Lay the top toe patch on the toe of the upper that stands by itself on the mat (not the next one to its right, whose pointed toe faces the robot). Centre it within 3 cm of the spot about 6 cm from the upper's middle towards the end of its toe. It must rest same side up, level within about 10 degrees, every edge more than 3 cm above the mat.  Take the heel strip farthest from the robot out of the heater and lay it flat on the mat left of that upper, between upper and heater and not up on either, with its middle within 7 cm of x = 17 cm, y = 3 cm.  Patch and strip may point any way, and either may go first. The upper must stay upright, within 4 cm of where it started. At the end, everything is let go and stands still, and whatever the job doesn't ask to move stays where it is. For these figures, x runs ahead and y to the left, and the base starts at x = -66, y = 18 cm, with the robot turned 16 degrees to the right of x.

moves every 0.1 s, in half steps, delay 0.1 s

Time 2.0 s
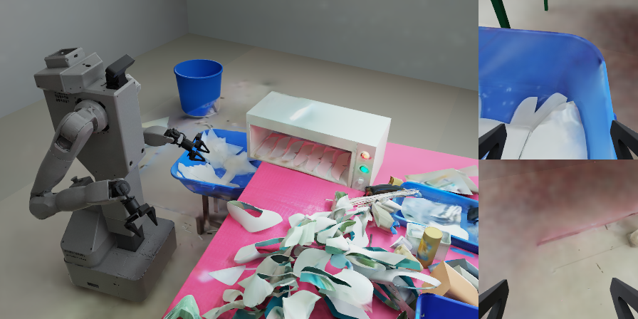C534 R402822587554574460435505424089e274820631 L455833749585548479477498403090e302816777 E500533

R487478492503506510500 L494484506
R496486499502504508500 L496490501
R476472484506504505500 L489484512501500504500
R478472482504506507500 L491484511
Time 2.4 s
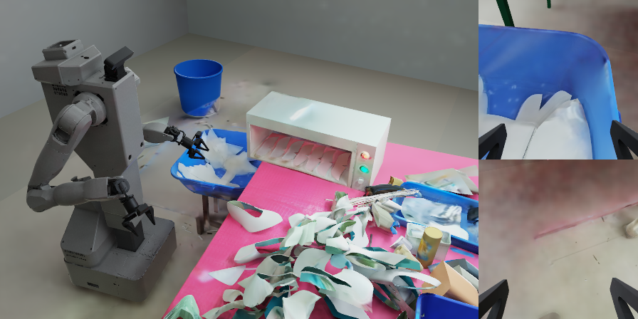C534 R400821586550577461434505425089e273812633 L454832751585550481479498402090e301807777 E500533

R464466472502508508500 L486480521502500506500
R475474487506506511500 L488484516
R463464476505506509500 L487476525502498506500
R474472483504506511500 L490480514e494434487
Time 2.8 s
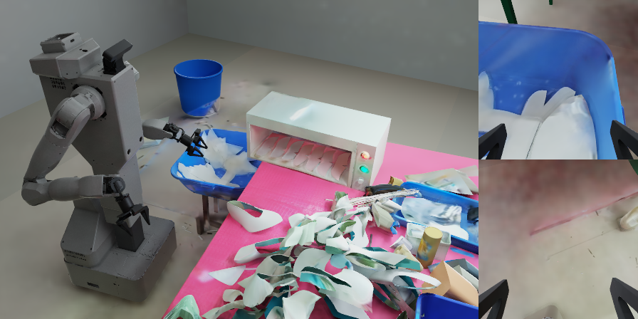C534 R395816581546580461431505428089e271802633 L452830755584552482479499402090e299797778 E500533

R483476486501506510500 L492484507e495436485
R473472481506506511500 L488482516499498504500
R458460465509508510500 L482476531500498508500
R442452449505508509500 L479470540502498508500
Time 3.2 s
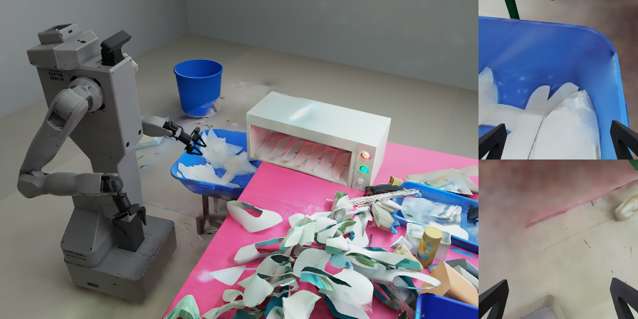C534 R390813578540585464428504431089e269790632 L450829758582554483481498402090e298786777 E500533

R461466470502506512500 L485478526
R483480493502504508500 L492488507
R476478484506504506500 L490484514500498506500
R456470461507504508500 L483480526500498506500e494446494
